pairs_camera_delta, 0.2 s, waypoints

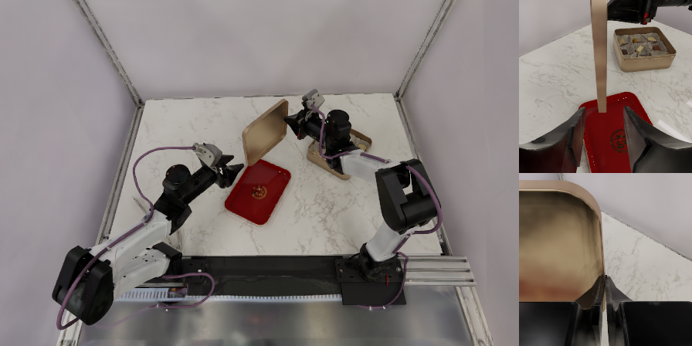R 93 -177 938, -71 -58 40, 71 -62 34, 2. L -74 -35 865, 71 -61 35, 71 59 -39, 41. Camera 945, -4 -50 -86

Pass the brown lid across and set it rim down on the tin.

R: position x=+0 y=+0 z=-2 rotation rx=+0.7 ry=+0.1 rz=+0.3 grip=-2 | L: position x=+33 y=-33 z=+19 rotation rx=+1.0 ry=+0.0 rz=+0.9 grip=+1
